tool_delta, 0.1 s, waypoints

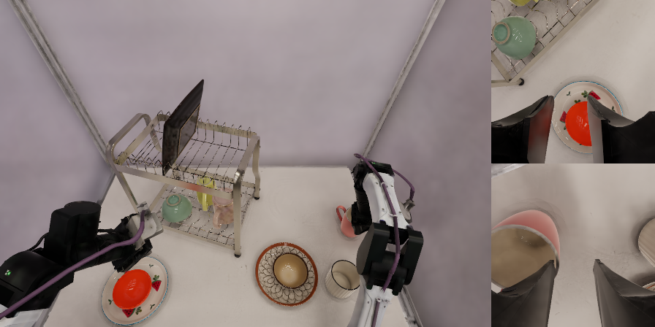R 381 753 419, 36 91 -20, -33 -8 -94, 37. L -248 579 277, 51 66 55, 53 27 -81, 32. Camera 877, 0 72 69, 100 0 0

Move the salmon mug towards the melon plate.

R508487494506501505501 L500500499499500500501
